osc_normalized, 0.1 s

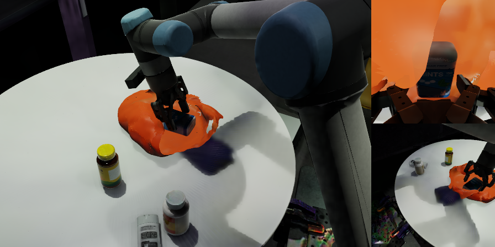R 595 -125 40, -37 -5 -93, 13 -99 0, 75. Camera 156 560 736, 39 -64 -66, -85 -52 0

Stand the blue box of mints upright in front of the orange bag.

[0.001, -0.001, -0.007, 0.000, 0.000, 0.000, -0.76]
